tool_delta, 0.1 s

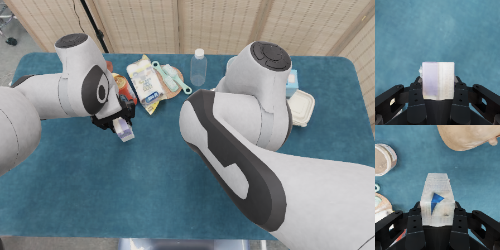R 54 630 245, -23 97 1, -3 0 -100, 37. L -217 725 291, 9 97 -21, -90 -1 -44, 37. Camera 835, 0 93 37, 100 1 0

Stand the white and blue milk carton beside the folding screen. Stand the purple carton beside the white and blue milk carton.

R496495524500499500463 L522473504505501482463
